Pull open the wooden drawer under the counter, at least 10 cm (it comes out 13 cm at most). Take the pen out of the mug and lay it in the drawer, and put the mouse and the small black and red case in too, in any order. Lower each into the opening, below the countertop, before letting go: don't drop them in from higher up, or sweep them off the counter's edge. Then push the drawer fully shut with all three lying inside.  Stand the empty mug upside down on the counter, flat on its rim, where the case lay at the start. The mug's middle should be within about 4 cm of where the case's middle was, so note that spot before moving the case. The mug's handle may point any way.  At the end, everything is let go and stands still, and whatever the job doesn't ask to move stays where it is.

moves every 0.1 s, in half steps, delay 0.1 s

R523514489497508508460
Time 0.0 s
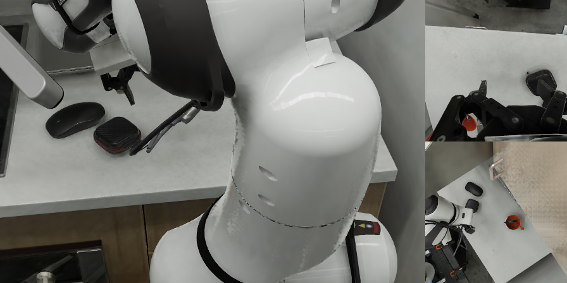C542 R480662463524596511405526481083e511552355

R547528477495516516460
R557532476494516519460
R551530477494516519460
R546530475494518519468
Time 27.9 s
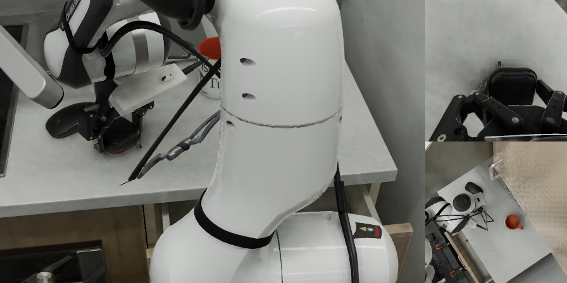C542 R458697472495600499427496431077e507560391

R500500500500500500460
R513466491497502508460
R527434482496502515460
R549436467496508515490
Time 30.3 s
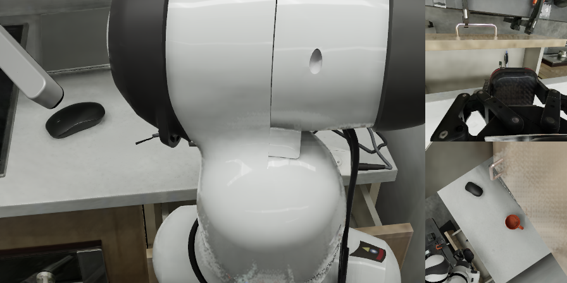C542 R519690435475597508404477485073e512553341

R528560502491500495490
R514564515498498501490
R503568521500498504490
R504570518501500502490
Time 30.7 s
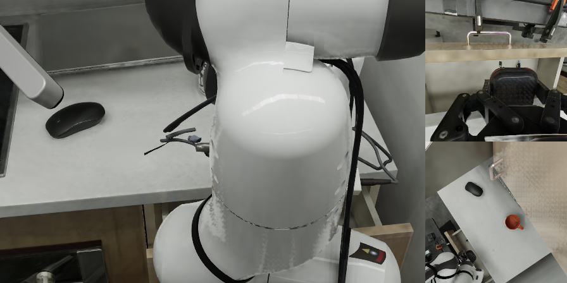C542 R524703435478597501403478486073e516552359

R504568513504502498490
R500566509505502496490
R499568507504502494490
R498562510
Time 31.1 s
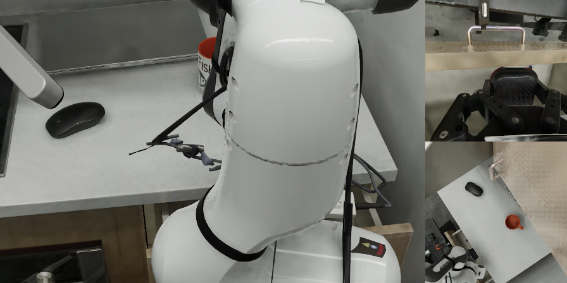C542 R525717436479598503403480487073e520555380

R497556508500500496490
R499532507
R499522507
R499522503502502499490
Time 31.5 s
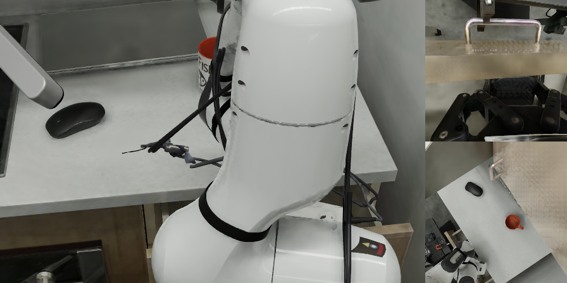C542 R524726438482598503402483487073e521561394

R501530502
R499528503
R498518505499500498490
R499514503
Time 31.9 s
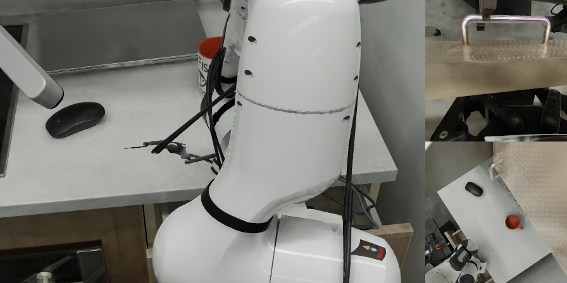C542 R525731438483598503402483487073e522565400

R498514501
R499516503
R502516504
R499510503
